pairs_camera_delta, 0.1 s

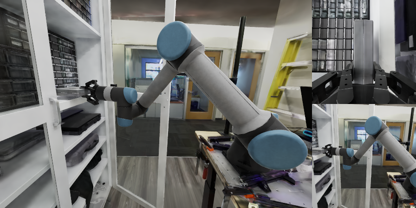R -392 -67 638, -96 -9 26, -3 98 21, 31. Camera 371, 4 -98 -21

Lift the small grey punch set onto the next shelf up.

position x=-8 y=+15 z=+1 rotation rx=-0.2 ry=+0.0 rz=-0.3 grip=-31
